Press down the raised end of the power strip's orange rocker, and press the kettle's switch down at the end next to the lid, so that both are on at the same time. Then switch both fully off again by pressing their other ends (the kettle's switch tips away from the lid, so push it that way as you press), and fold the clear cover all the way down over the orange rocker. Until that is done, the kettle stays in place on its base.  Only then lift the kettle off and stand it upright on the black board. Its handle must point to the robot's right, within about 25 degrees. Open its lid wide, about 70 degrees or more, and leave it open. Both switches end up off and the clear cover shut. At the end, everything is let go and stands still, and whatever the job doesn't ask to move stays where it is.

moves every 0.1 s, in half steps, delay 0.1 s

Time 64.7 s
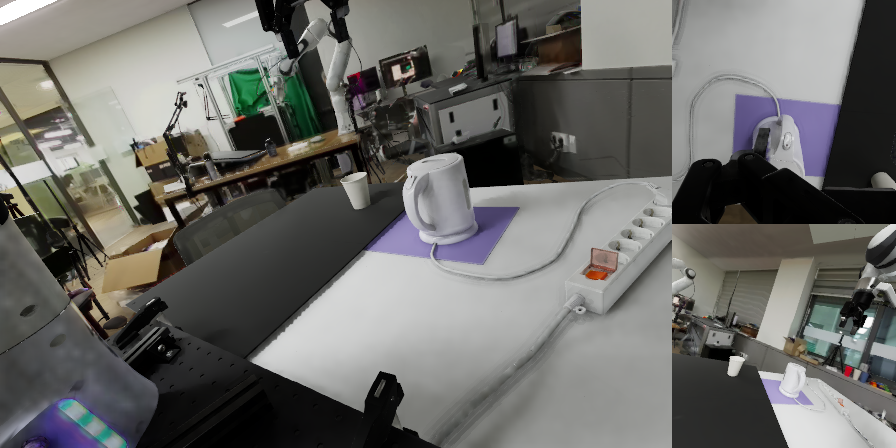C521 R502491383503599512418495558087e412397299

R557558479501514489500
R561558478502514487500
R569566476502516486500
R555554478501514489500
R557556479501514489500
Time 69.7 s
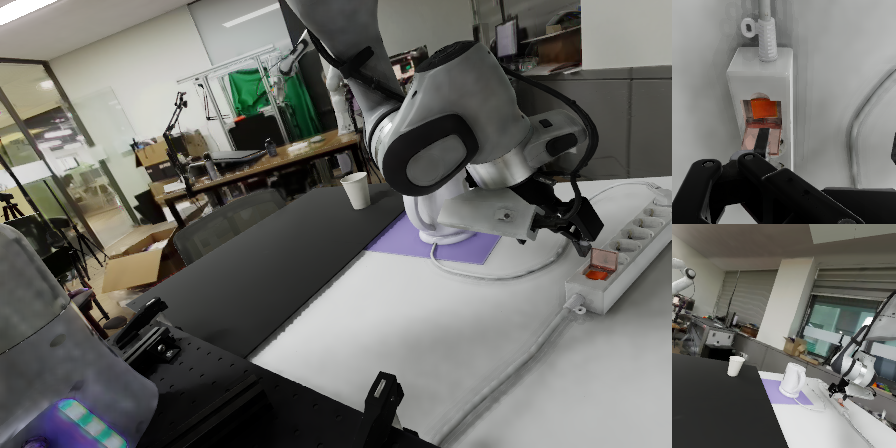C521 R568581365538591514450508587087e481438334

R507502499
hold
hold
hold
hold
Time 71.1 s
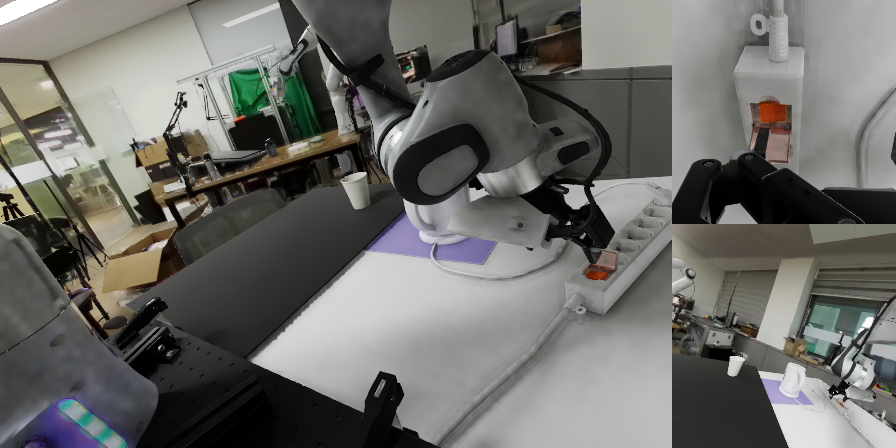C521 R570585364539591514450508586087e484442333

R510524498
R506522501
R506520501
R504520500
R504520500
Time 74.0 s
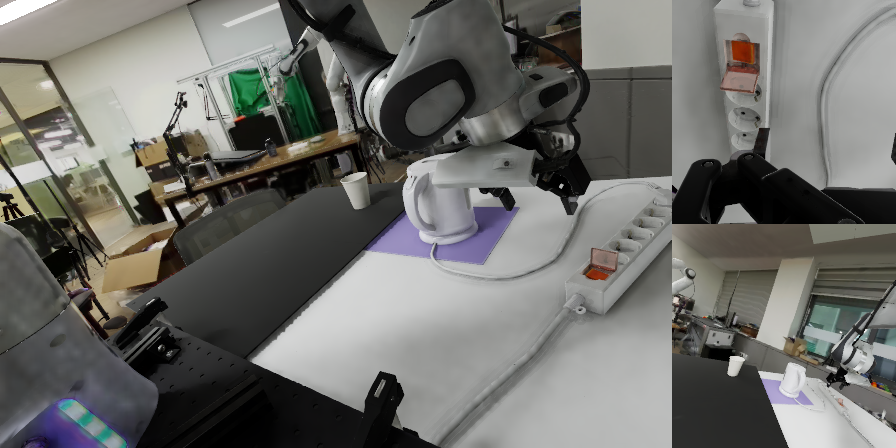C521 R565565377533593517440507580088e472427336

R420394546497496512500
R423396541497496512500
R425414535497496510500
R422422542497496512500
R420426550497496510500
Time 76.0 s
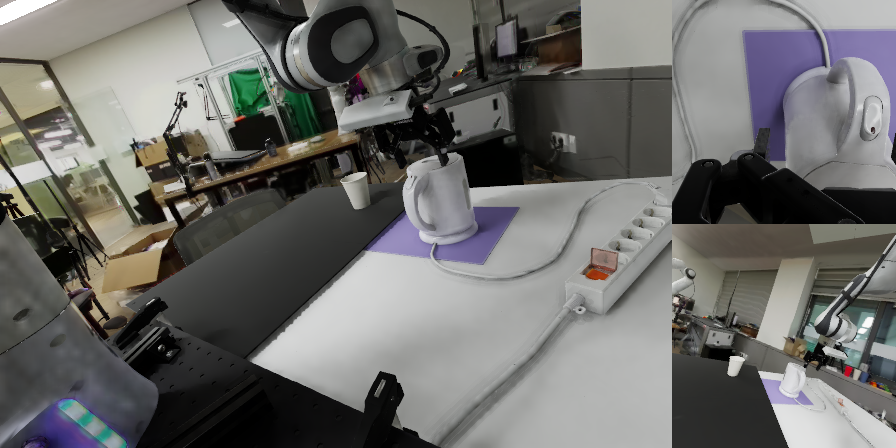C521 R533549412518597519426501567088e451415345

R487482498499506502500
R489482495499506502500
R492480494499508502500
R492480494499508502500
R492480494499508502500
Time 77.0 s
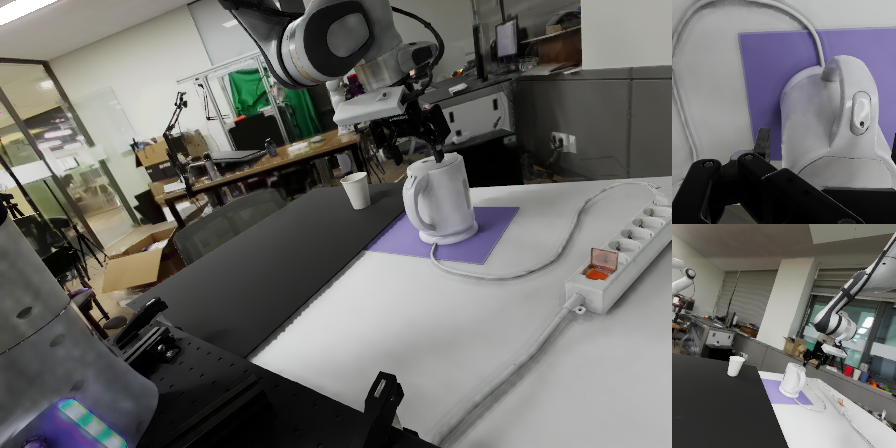C521 R532546412518597518428500570088e449414345

R495502496
R497504496
hold
hold
R504500502
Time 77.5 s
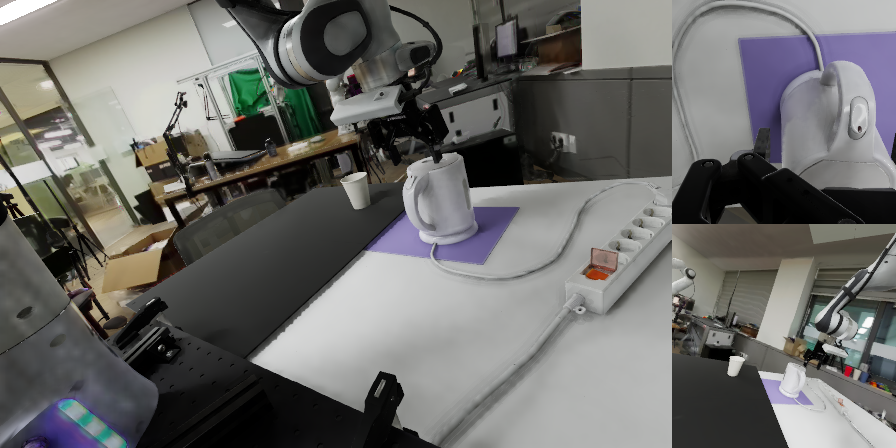C521 R531546411517597518428500570088e449413344

R504500502
R503500504
R504500502
R504500502
R503500504
R503500504
R503518490490502511500
R501536480480504519500
R502536481480504519500
R508544484478506523500
R508548488477506525500
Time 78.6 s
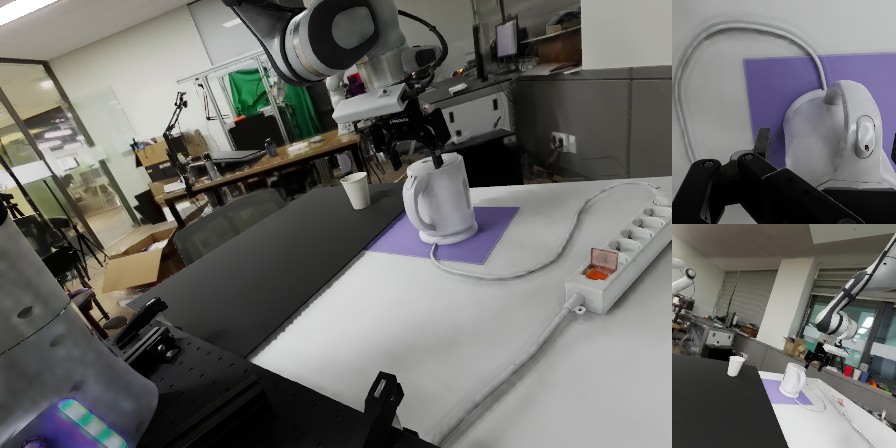C521 R530549407510599510429500570088e450415345

R507546490478508523500
R514540502483506516500
R518532513489504508500
R516524517493502505500
R516518517496502505500
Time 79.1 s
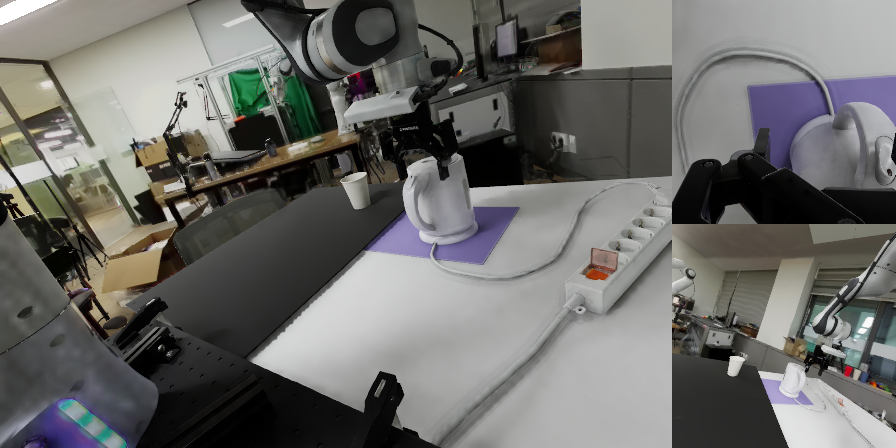C521 R531554406501600501431500572088e454419349

R516514517
R513512515
R515512516
R515514516
R513514515
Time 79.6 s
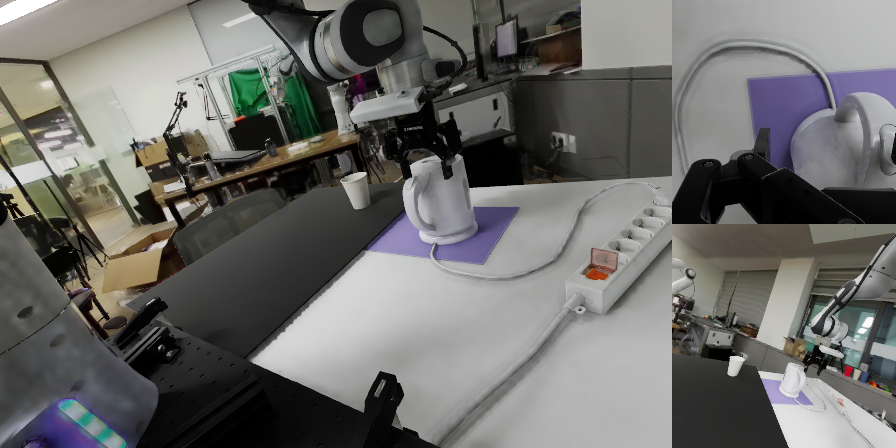C521 R534555408501600501431500572088e455421350

R510514511
R505514507
R504512506
R503512504
R503510504
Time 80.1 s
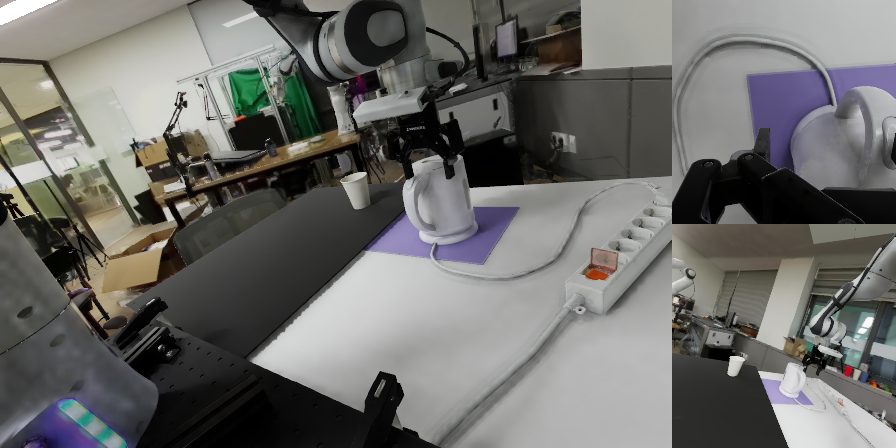C521 R534556409500600500431500572088e456422351

R503508504
R501506503
R499504502
hold
hold
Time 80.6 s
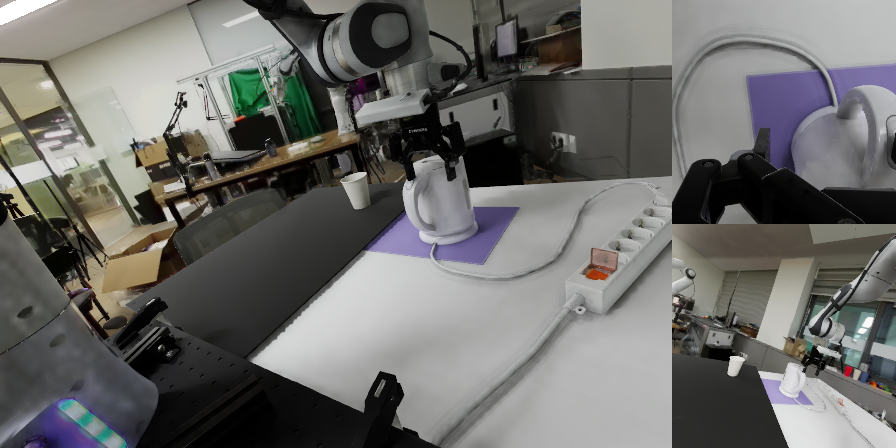C521 R535557410499600499431500573088e457423352

R493484497
R490470493
R487476489
R484480488
R480488486
R480496486
R482502487
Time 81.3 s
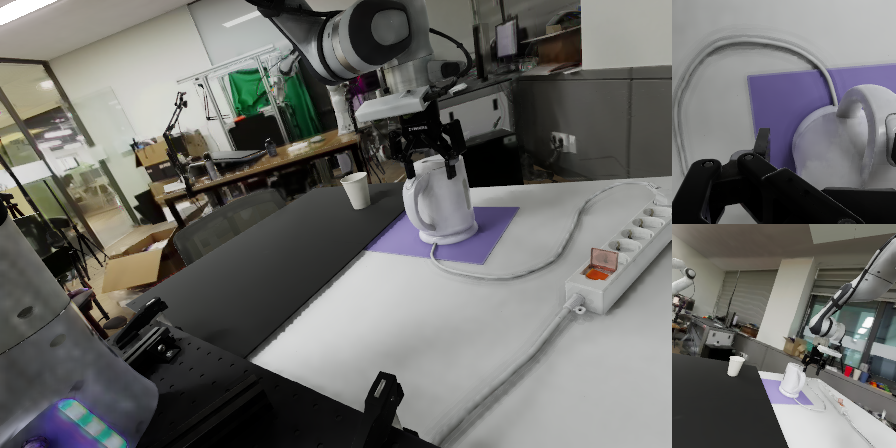C521 R535556409499600499431500573088e457423352

R485500490
R486498493
R489496495
R489494495
R490494497
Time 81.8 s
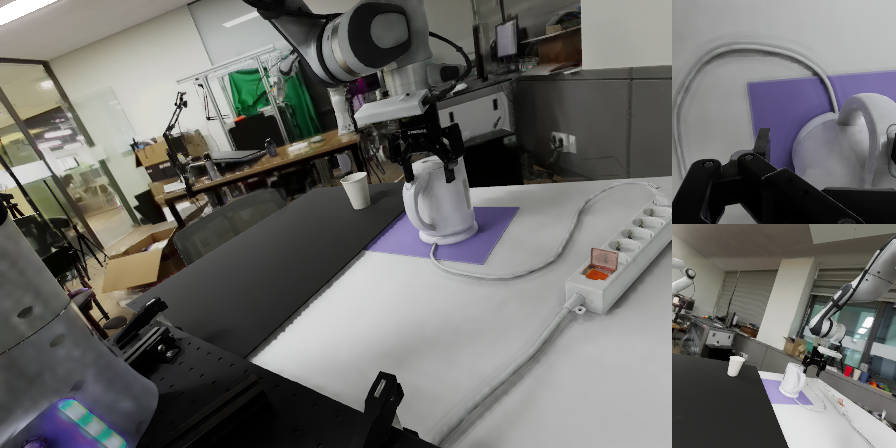C521 R534557408498600499431500573088e457423352

R490494497
R492492498
R492492498
R495490497
R496492498
R498496499
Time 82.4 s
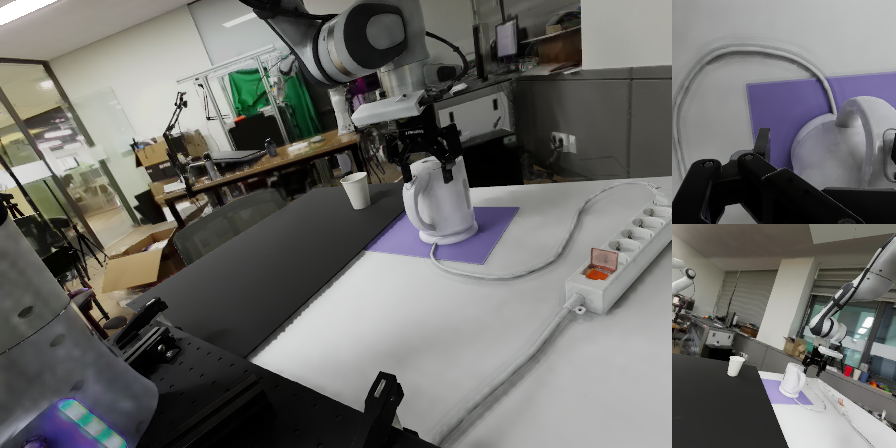C521 R533556408499600499431500573088e456422351

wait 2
R501504503
R503504504
R503504504
R503504504
R503504504
R504502502
R504502502
R502508501
R502512501
R502516501
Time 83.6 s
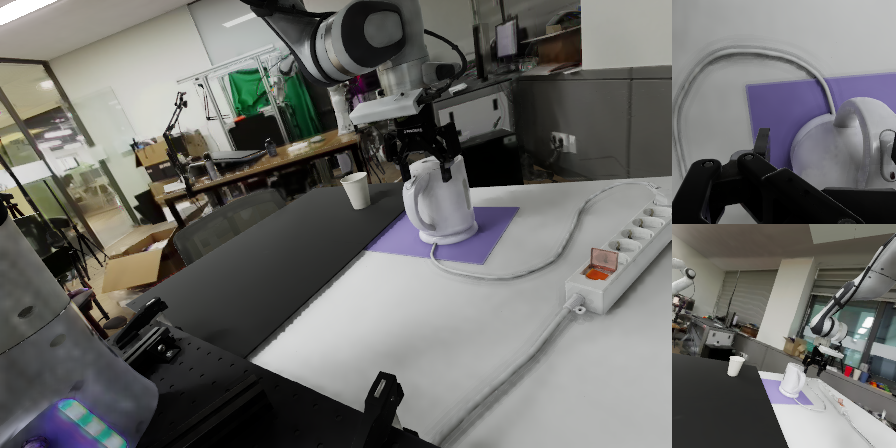C521 R532556407499600500432500573088e455421351

R500518500
R500518500
R498518499
R500514500
R500510500
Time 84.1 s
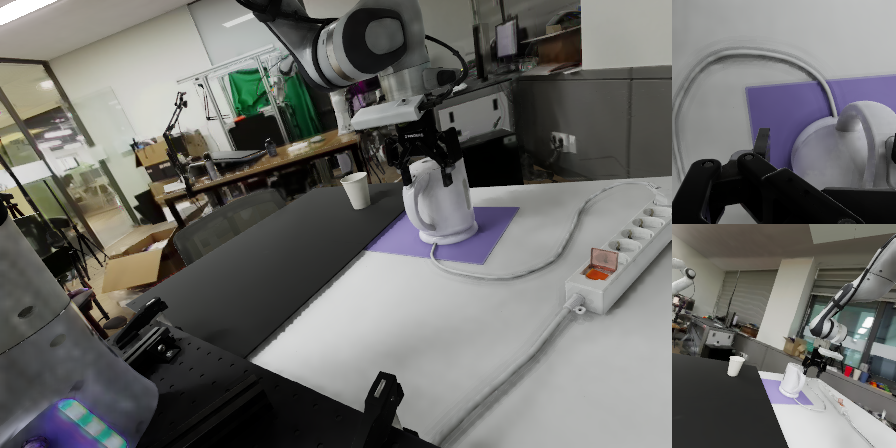C521 R532558407499600500432500573088e456422351

R500510500
R500510500
R500510500
R498510499
R498510499
R500510500
R500510500
R500510500
R502506501
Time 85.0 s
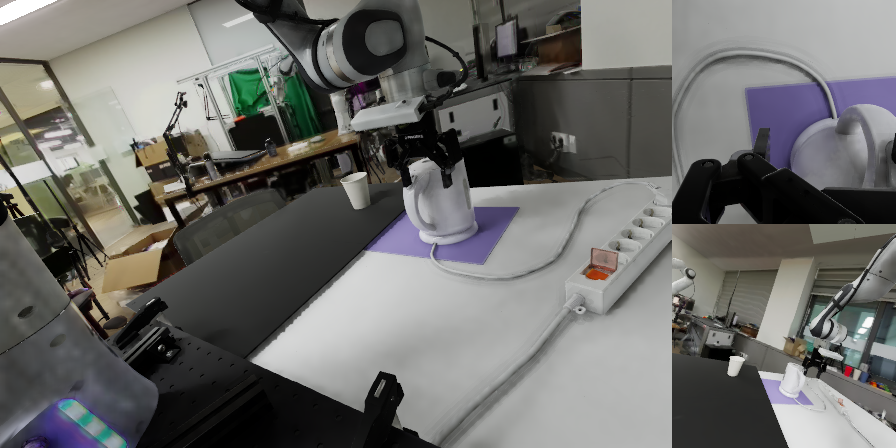C521 R532559407499600500431500572088e456422352

hold
R504498502
R503494504
R503492504
R505488504
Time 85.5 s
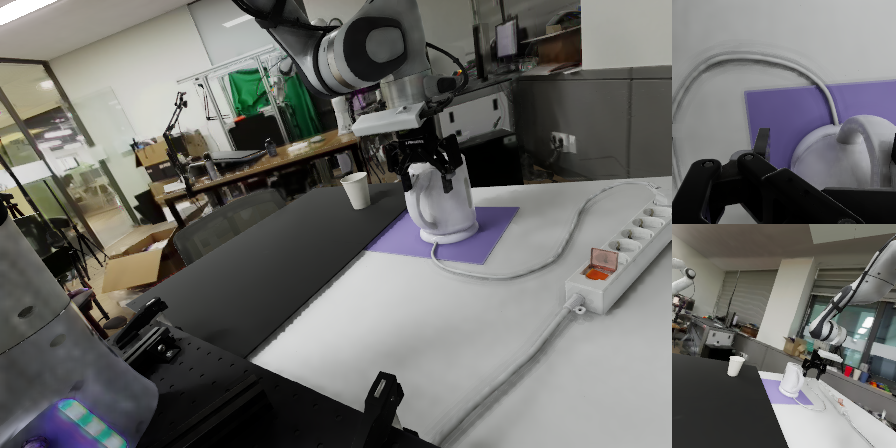C521 R532561407499600499431500572088e456423352

R505488504
R502452487502502496500
R496418471503504495500
R514422447506508487500
R528440423506512483500
R539468405508514479500
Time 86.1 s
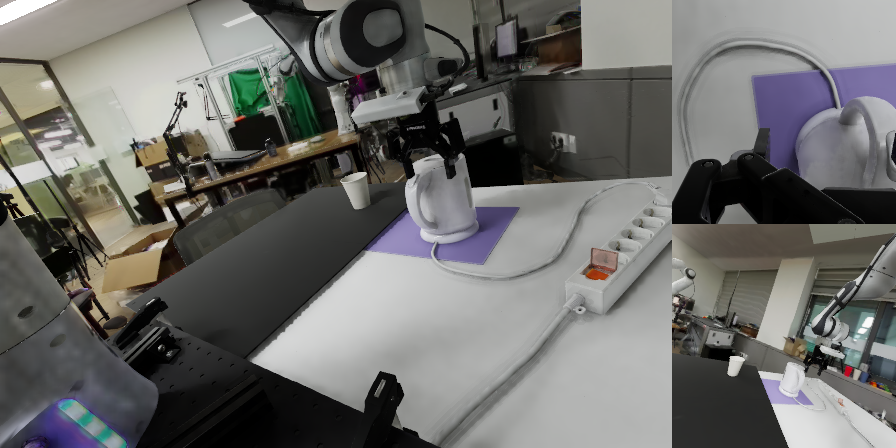C521 R537552405505600504433501574088e455420349

R543496401508514479500
R544512404508512479500
R543520410507510481500
R541528415506508483500
R543536421505506485500
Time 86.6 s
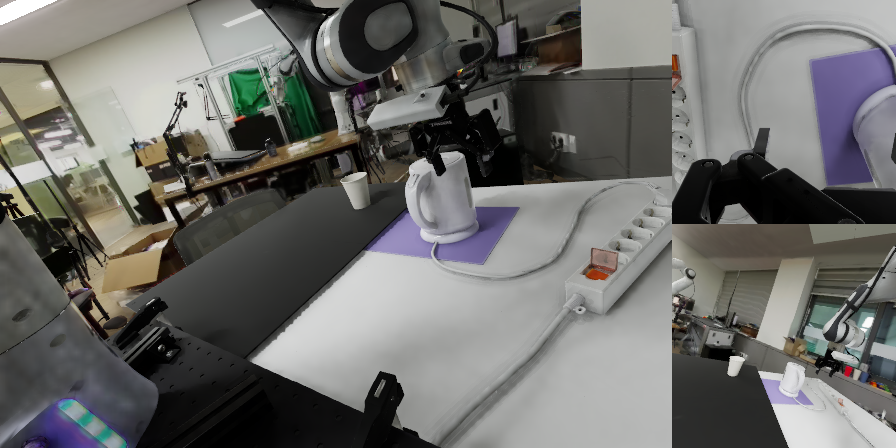C521 R548553390521597509441505581088e457418344

R544544423505506485500
R528538447504502491500
R529540449504502491500
R532542451504502491500
R540546444506504487500
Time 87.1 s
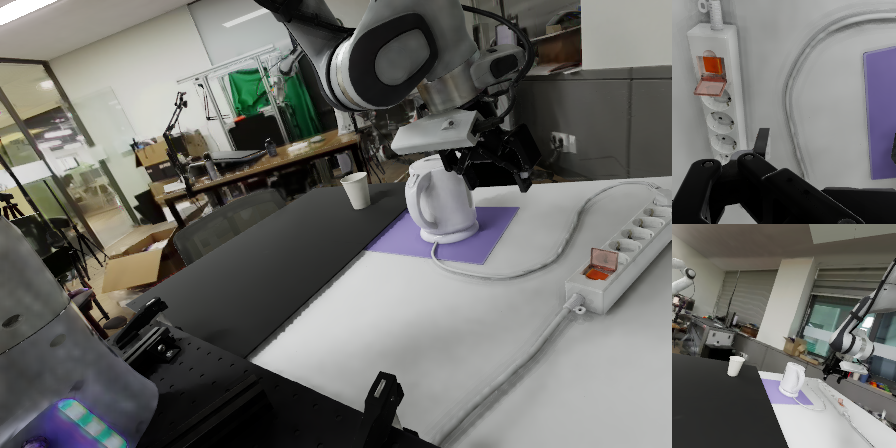C521 R557559379530595511446507584088e463421341

R526538455503502493500
R529546454504502491500
R533552458504502491500
R536554462505502489500
R533566469503500493500
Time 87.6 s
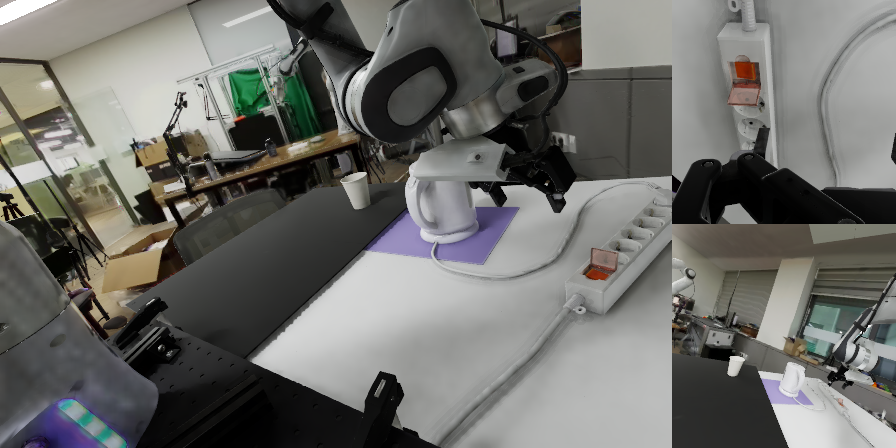C521 R564567369537592513451508587088e472427337

R527570480
R522566491
R515548501
R512540503497494501500
R508534506497494501500
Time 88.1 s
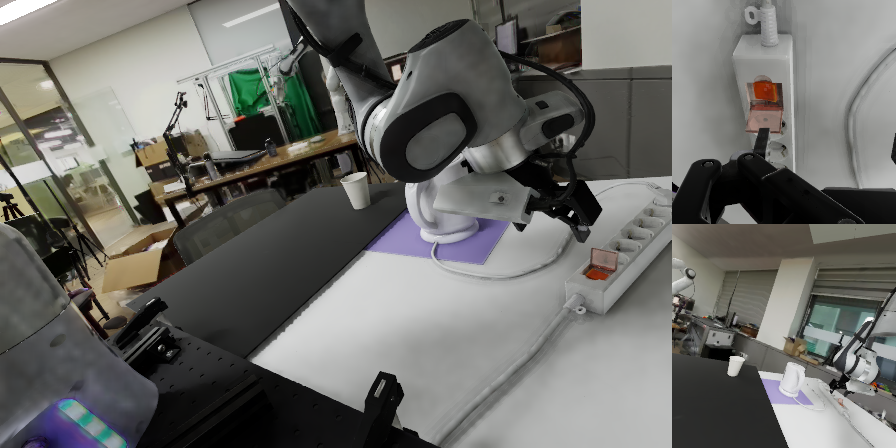C521 R568577366539591514452507588088e479435334

R506532505497494501500
R505532503497494501500
R505530503498494499500
R504528502498494499500
R504528502498494499500
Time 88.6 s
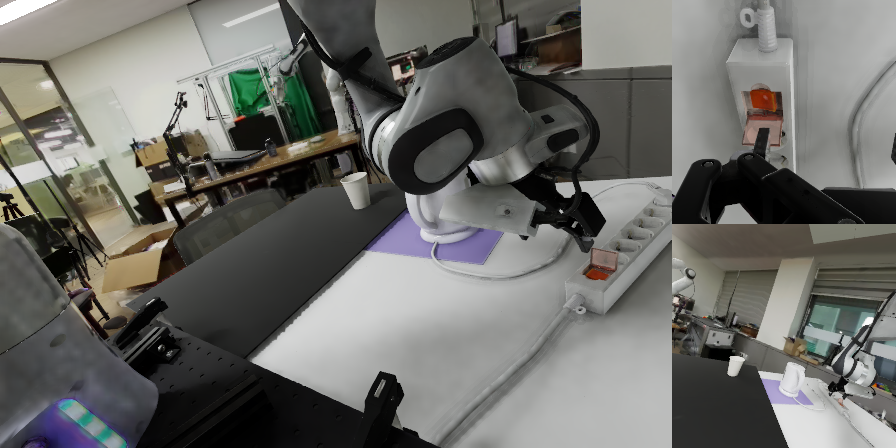C521 R569581366539591513453508588088e481439335

R504528502497492501500
R502522501497492501500
R501516503497492501500
R499510502497494501500
R499506502497494501500
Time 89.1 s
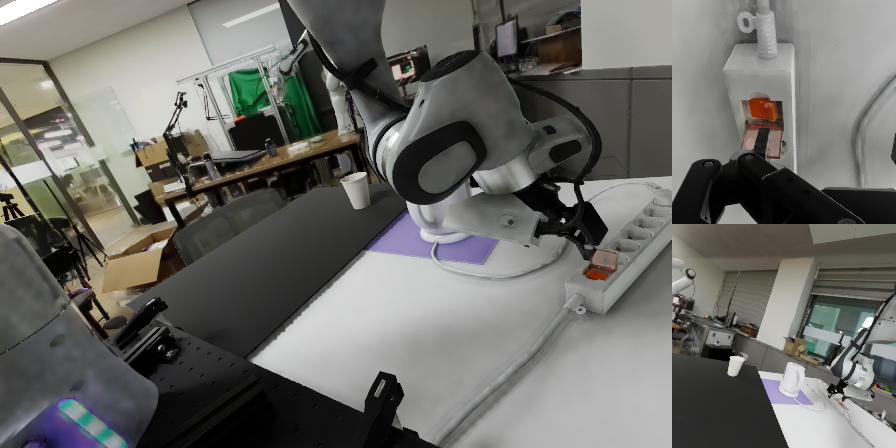C521 R570584366539591513453508588088e483441335

R497506501497494501500
R497506501497494501500
R497506501499494502500
R497504501
hold
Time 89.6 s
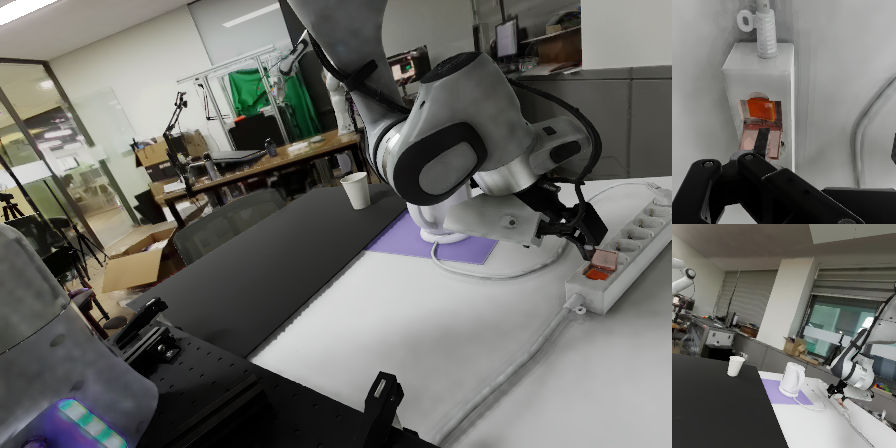C521 R569584366539591513451508587088e483442335

hold
hold
hold
hold
hold
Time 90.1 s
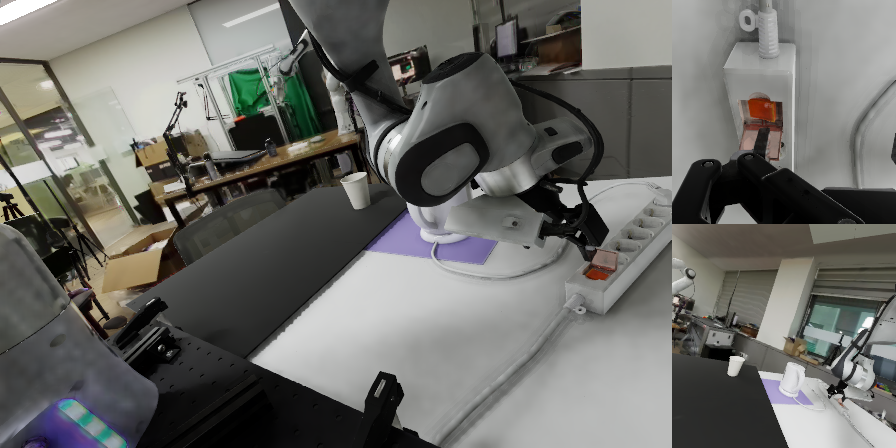C521 R570584366539591514450508586088e483442334

hold
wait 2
R500506500
R500514500
R502522501
R504528502
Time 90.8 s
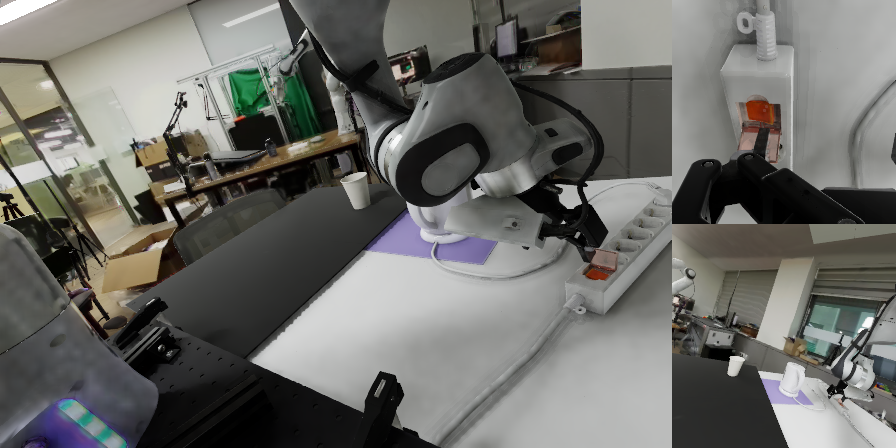C521 R569585366538591514450508586088e484442334

R505528503
R505526503
R505522503
R508520502
R508520502500498496500
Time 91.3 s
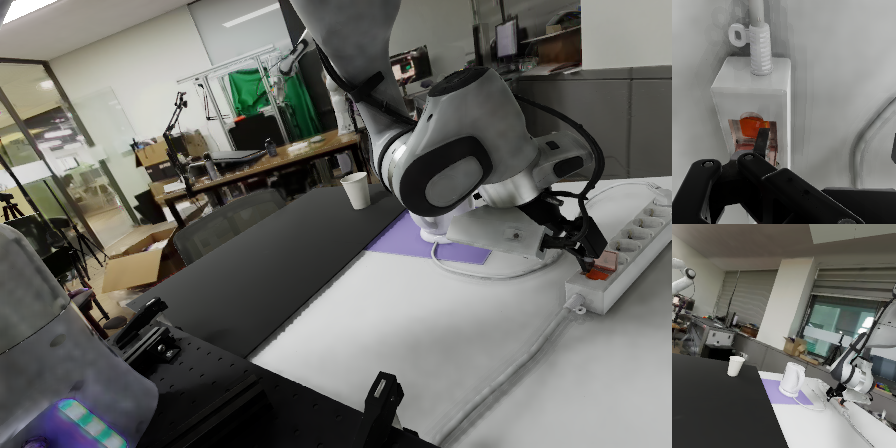C521 R569590366537592514450507586088e485445334

R508518502
R506512501
R504510500
R504508500
R505506498
